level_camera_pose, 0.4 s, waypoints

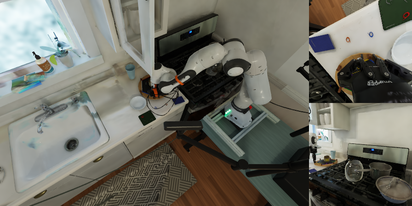R 15 1008 686, 0 100 -2, -99 0 -16, 40. Camera 1056, 0 85 53, 100 0 0
R504752421500600498401500484040

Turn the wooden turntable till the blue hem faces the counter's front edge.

R502753422501600500401501485040
